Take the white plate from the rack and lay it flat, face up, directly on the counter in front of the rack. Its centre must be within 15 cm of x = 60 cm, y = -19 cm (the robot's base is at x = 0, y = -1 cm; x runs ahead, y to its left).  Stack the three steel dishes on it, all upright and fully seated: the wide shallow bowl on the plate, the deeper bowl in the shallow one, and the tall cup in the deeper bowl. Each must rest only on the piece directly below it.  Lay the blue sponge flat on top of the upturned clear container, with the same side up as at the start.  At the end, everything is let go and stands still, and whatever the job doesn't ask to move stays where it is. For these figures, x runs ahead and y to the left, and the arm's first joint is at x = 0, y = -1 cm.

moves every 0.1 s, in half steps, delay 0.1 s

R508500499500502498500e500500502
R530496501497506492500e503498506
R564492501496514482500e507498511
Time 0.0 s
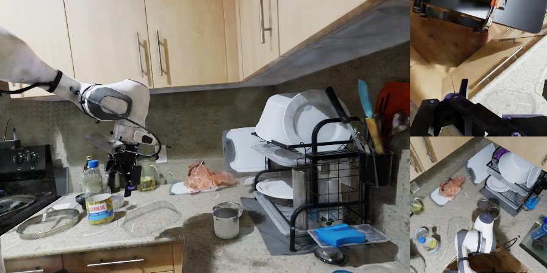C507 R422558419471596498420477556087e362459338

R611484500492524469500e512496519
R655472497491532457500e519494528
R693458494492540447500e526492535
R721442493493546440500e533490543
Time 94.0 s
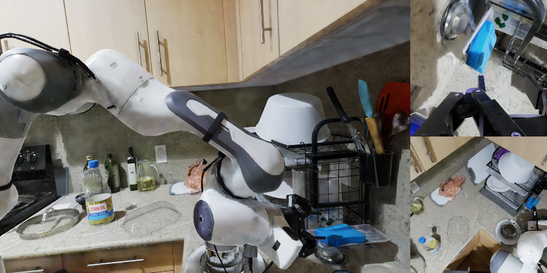C507 R566577387584534543511413548052e427481361

R512528481513524511500
R512530481513524513500
R512530481512524513500
R506528483507518511500
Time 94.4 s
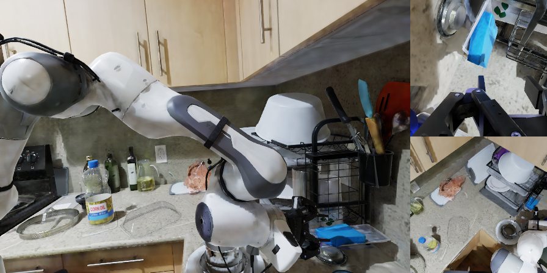C507 R569578385586532539516410540052e429482361

R501526488505514509500
R497524490503510510500
R493524491501510510500
R493524491499508508500
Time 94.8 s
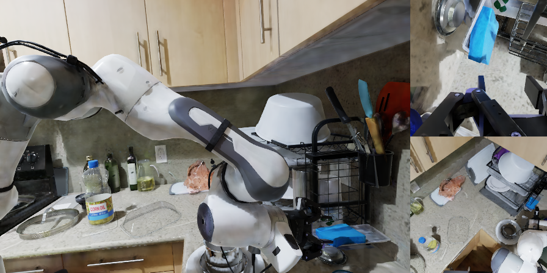C507 R570578384587532536518409537052e430483361

R493524491499508508500
R493520495499506506500
R496512496
R498506496
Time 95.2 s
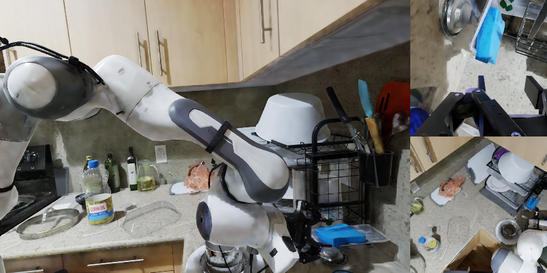C507 R569581384587535534522409535052e430483362

hold
hold
hold
hold
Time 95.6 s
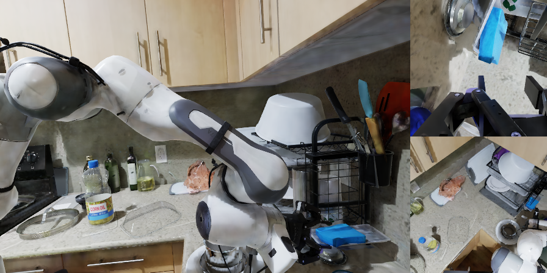C507 R569581383587535533523410536052e430484362

hold
hold
hold
R517518510500496500500
R532534515500494500500
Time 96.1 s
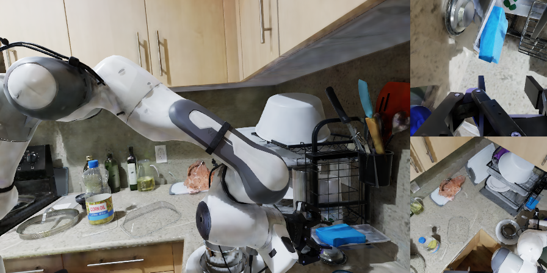C507 R569581383588535533523410536052e431484362

R538542516500492500500
R542544517500492500500
R542540519500492500500
R538528518502492500500
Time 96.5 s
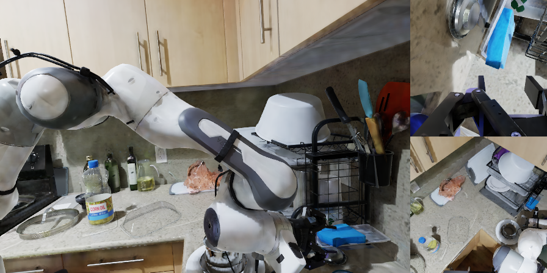C507 R573586385587535534522410537052e434488362

R534520518502494502500
R530514517502494502500
R528510515
R521508512
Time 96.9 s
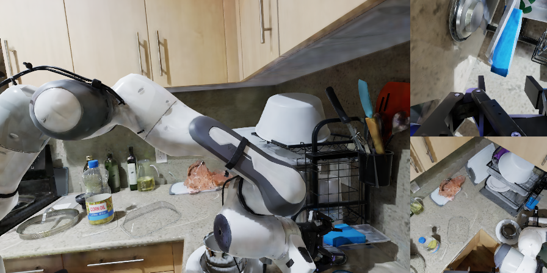C507 R578589387587534535521410538052e438493363

R519510512
R517510512
R518510514
R516510514
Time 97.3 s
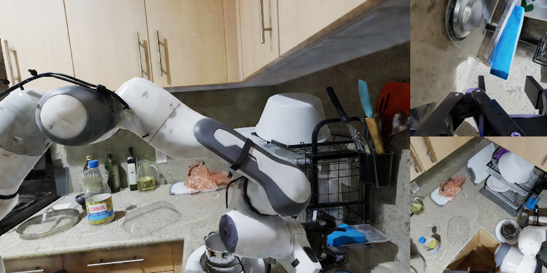C507 R581589387587534535520410538052e439496363

R512508513
R507508511
R503506510
R501506510
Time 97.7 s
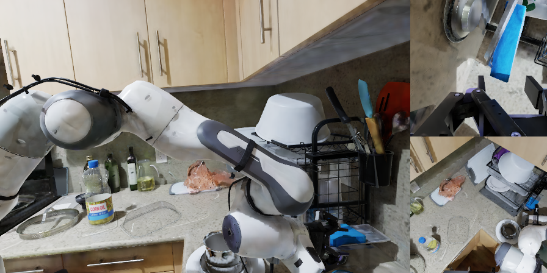C507 R582590388587534535520409537052e440497363

R501506508
R499504508
R499504508
R499504508
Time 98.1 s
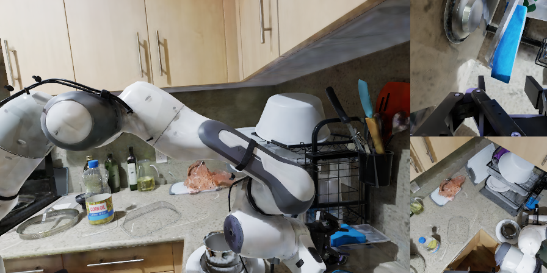C507 R583590388586535536521410537052e441498363

R499502506
hold
hold
hold
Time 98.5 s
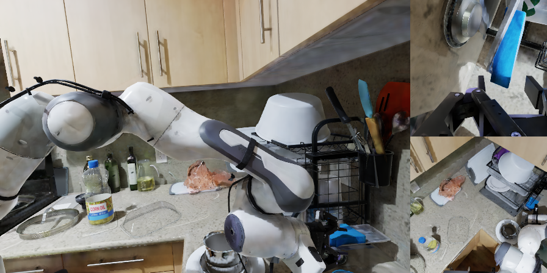C507 R582590389586535537521410537052e441498364

R502500496
hold
hold
hold
hold
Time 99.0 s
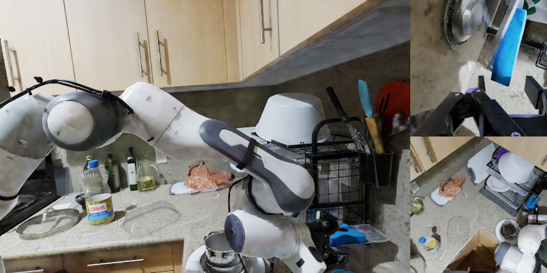C507 R583590389586535537521410537052e441498364

hold
R500500500500500500460
R500500500500500500460
R500500500500500500460
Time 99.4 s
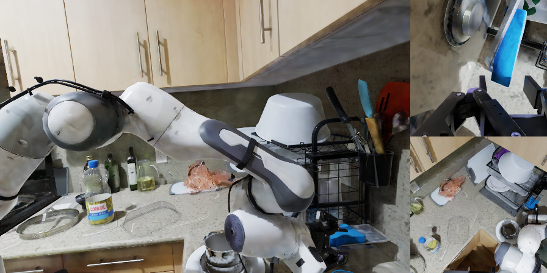C507 R583590389586536537521410537044e441498364

R500500500500500500461
R500500500500500500470
R500500500500500500480
R500500500500500500490
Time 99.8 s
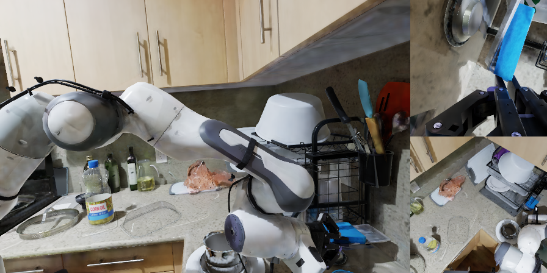C507 R583590389586536537521410537006e441498364

hold
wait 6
R500492500506500497500
R500486500509502493500
R500478500513502490500
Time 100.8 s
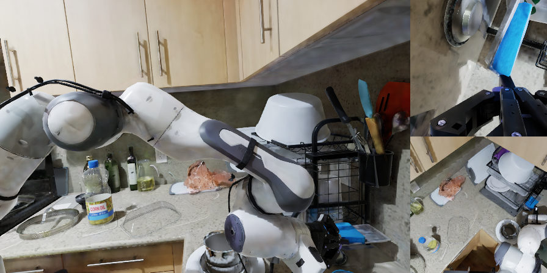C507 R583590389586535537521409537000e441498364

R498472498517502488500
R495470494519504486500
R493468491521504486500
R491464489521506486500
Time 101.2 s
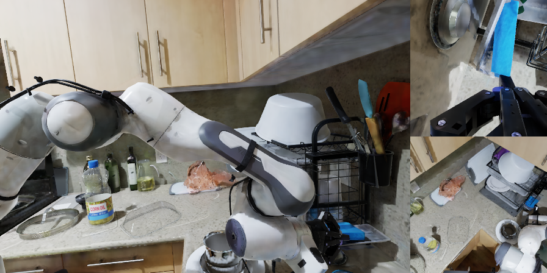C507 R584588390587529539517407531000e441498363

R487462489519506486500
R485466490515506488500
R483472492509504491500
R483474490505504493500
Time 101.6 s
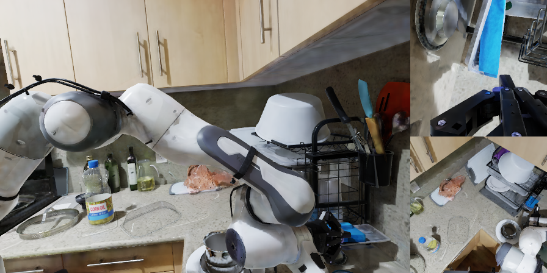C507 R585586390589523541513404524000e441498362

R483476490506504495500
R483476490504504496500
R483476490504504496500
R483482490
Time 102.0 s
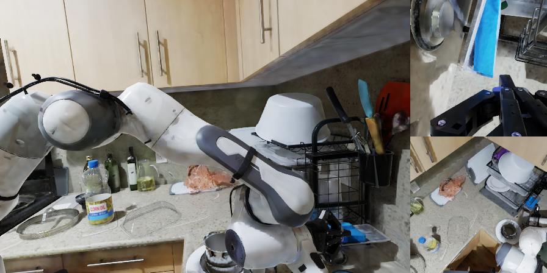C507 R585584390589521540512403523000e440497362

R483494494
R487502495
R492508499
R498506502
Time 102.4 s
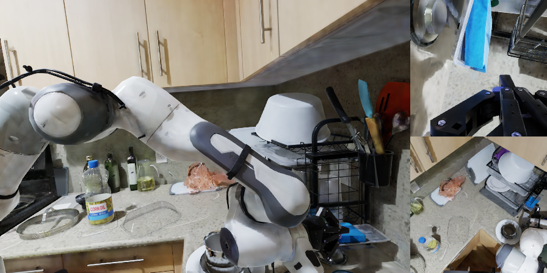C507 R583582389590520539511403522000e439494361

R502504502
R506502501
R506502499
R506502499
R506502499
R506502499
R506502499
R506500499
R506500499
R506502499
R504502500
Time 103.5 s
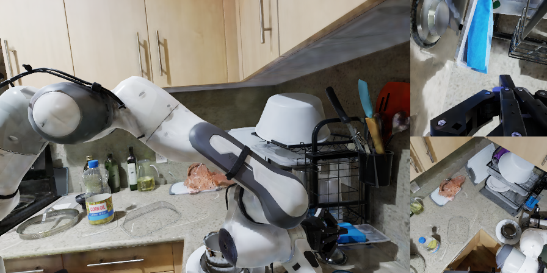C507 R582582389590520540511403522000e439494361

R504504500
R504504500
R504506500
R502506500
R502504500
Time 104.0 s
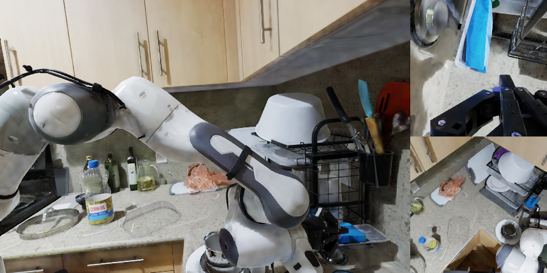C507 R583582389590519540511403522000e439494361

hold
hold
hold
hold
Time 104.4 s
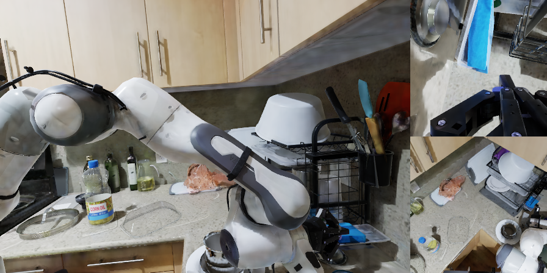C507 R583583389590519539511403522000e439495361

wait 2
R474502503495500507518
R452504505491500513518
R439506513488498515515
R428506520484496518506
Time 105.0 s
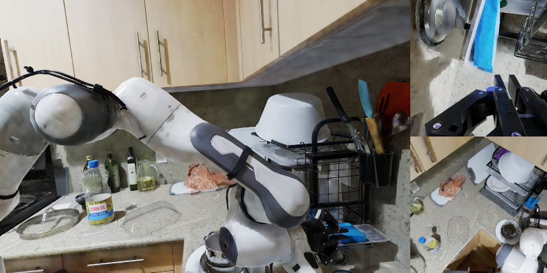C507 R581585389589523538515404524015e439494361

R437510527484496518500
R449516530484496516500
R472512523489496509500
R490508515492496505500
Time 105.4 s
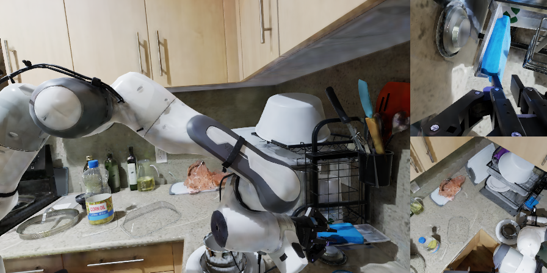C507 R576587392587533536523407530019e437492363

R502502502494496503500
R511498493494496501500
R515500490
R517502488
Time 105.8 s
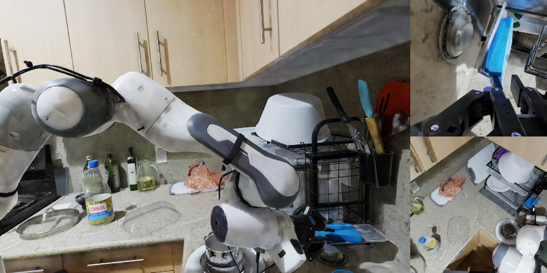C507 R576587393586535536524409532019e437492364

R519506486
R519506486
R518506484
R519504486
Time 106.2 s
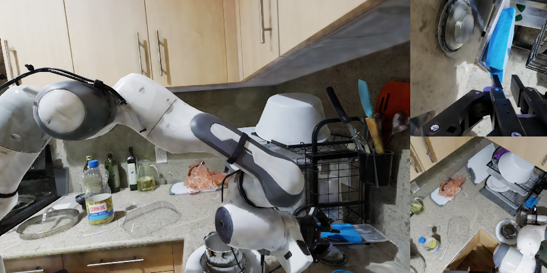C507 R578587390586536536524409534019e438493364

R509504487
R501504490
R487498489
R479492488
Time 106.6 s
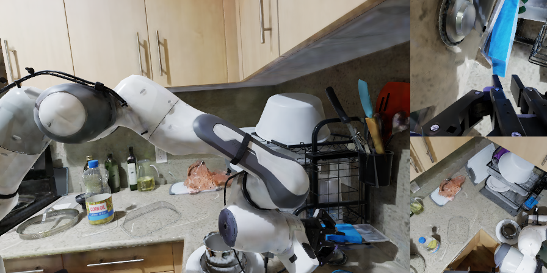C507 R580587388586536536524409534019e438494363

R475490489
R466480480
R457468473
R459468478
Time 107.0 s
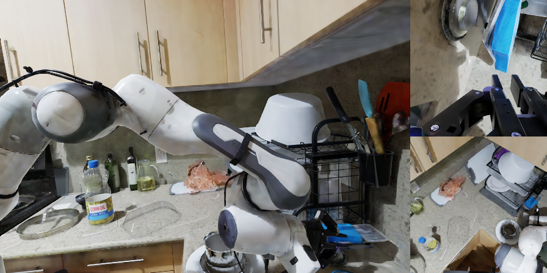C507 R579587386586536535524409534019e438494362

R462472488
R468480500504496502500
R470488505504494502500
R473492507504494502500
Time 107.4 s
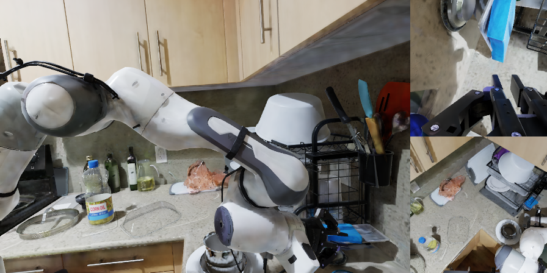C507 R578585383587536534525409534018e436491361

R475492507504494502500
R477492507
R482494504
R488498501
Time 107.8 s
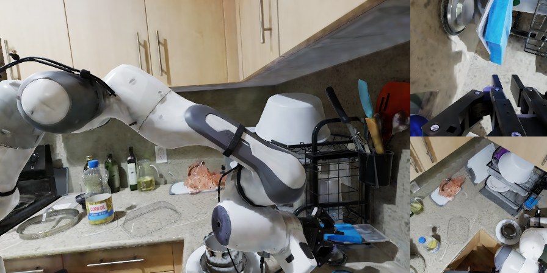C507 R576584383586536536524409533018e435489361

R494500501
hold
R504504500
R504502502
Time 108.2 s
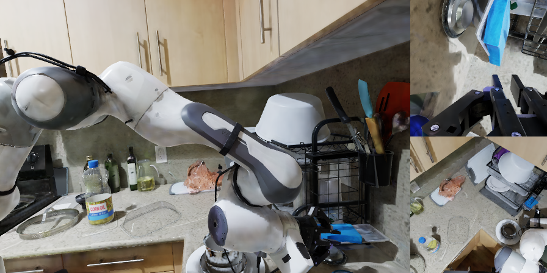C507 R574583383585536537524409533018e434488360

R506502499
R506502499
R506502499
R506502499
R506502499
R506502499
R506502499
R506502499
R506502499
R506502499
R504504500
R504504500
R502504500
hold
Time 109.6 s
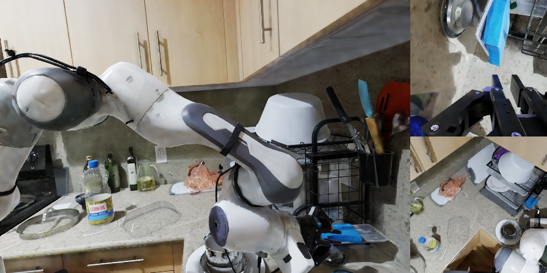C507 R574583384585536537524409533018e434488360

hold
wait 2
R494502505499498506500
R489504509497494512500
R483506514496490521500
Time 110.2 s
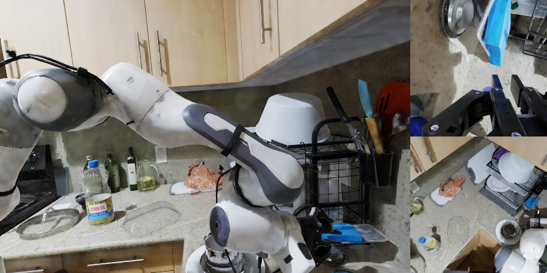C507 R574584384585537538525409533018e435488360

R482504516497490523500
R482504516499490524500
R479502514499490524500
R477504515499490524500
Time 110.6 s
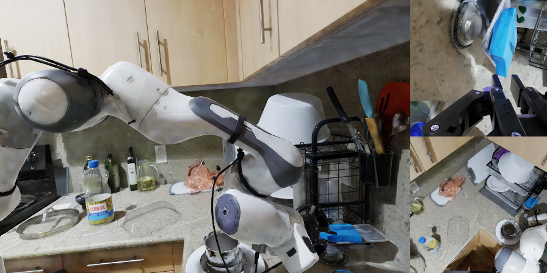C507 R572585386577547543532413537018e435488360

R477502515498490522500
R479504525498494518500
R481506530500496514500
R483506528499498510500
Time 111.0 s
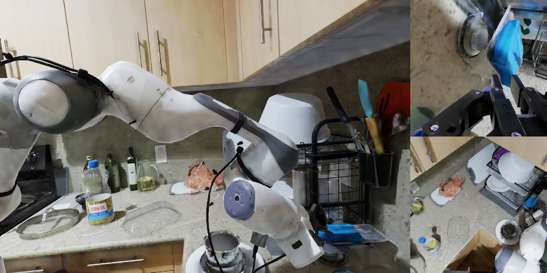C507 R571586389570555546539417540018e435488359

R485508528499500506500
R489510523
R489510525
R491512525
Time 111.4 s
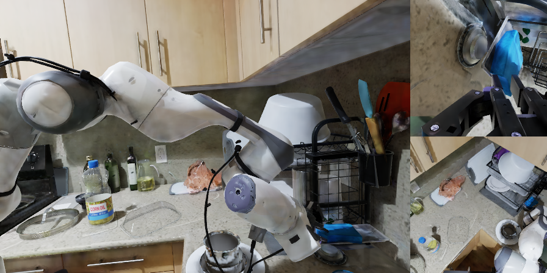C507 R570587392568557546540418541018e434488360

R494510519
R498510518
R502510518
R502508516
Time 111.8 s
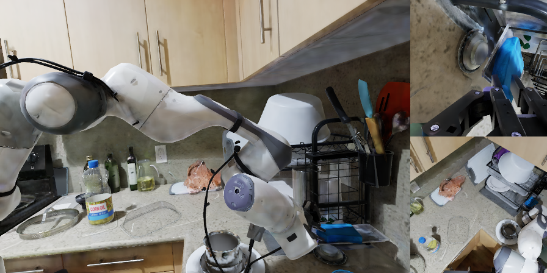C507 R570588394567557546541419542018e435489361

R501508512
R501506508
R499504506
R499504506
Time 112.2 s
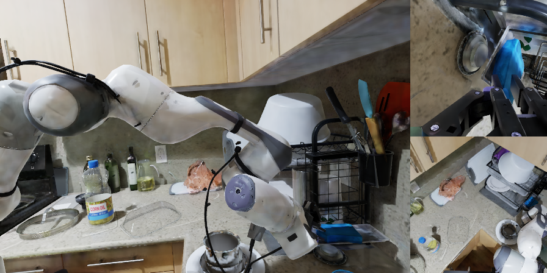C507 R570588395567558546541419542018e435489361

R497504506
R497502506
R499502506
hold
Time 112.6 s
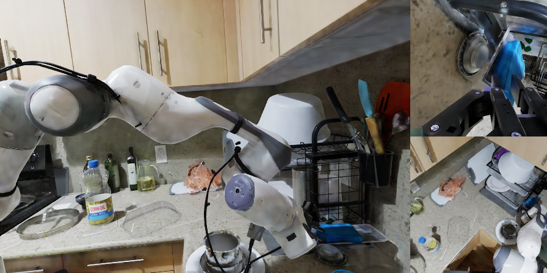C507 R570589396567558546541419542018e435490362

hold
hold
hold
hold
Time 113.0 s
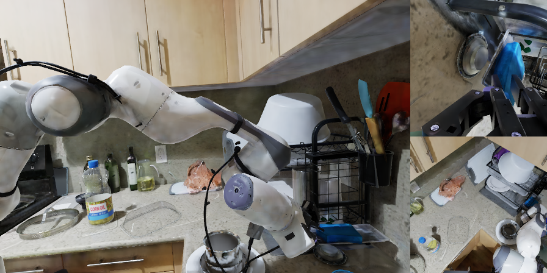C507 R570589396567558546542419541018e435490362

hold
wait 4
R506500501
R514500500
R520500500
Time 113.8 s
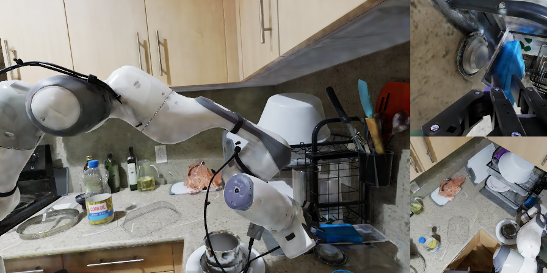C507 R570589396568558546542419541018e435490362

R522500500
R522502498
R522502496
R521502492
